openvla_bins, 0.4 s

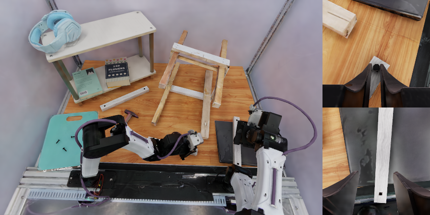R 359 146 785, 9 0 100, 98 18 -9, 56. L 157 200 842, 86 3 50, 29 79 -54, 9. Camera 846, 3 -57 -82

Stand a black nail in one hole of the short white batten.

128 128 128 128 128 128 155 128 129 127 128 127 128 67
